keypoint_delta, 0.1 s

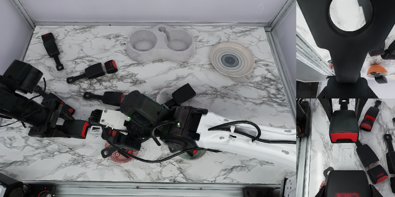R -106 555 169, -74 66 11, 15 0 99, 53. L -242 570 185, 52 85 -8, 14 1 99, 48. Camera 720, -1 90 44, 100 1 0

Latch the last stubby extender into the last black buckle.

R500500498505497532491499451 L503500498499497452511496538
